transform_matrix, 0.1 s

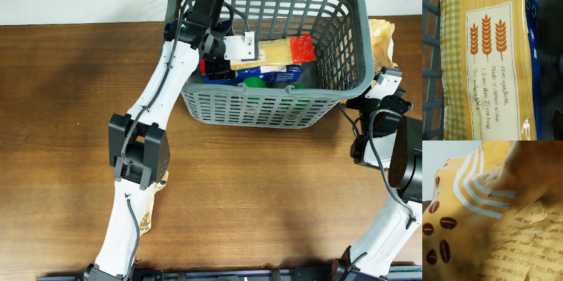R 505 -381 78, 97 -14 -20, -16 -98 -7, 115. L 549 -27 127, 31 -50 -81, -94 -6 -33, 97. Camera 26 36 893, 36 0 -93, -2 -100 -1
right matrix: 0.182 -0.159 0.970 0.505 -0.103 -0.985 -0.142 -0.381 0.978 -0.074 -0.196 0.078; gripper: 0.115
left matrix: -0.120 -0.942 0.313 0.549 -0.865 -0.056 -0.499 -0.027 0.487 -0.330 -0.808 0.127; gripper: 0.097

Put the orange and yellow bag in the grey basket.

right matrix: 0.181 -0.158 0.971 0.505 -0.102 -0.985 -0.141 -0.381 0.978 -0.074 -0.195 0.078; gripper: 0.099
left matrix: -0.120 -0.933 0.341 0.541 -0.859 -0.075 -0.507 -0.019 0.498 -0.353 -0.792 0.159; gripper: 0.098
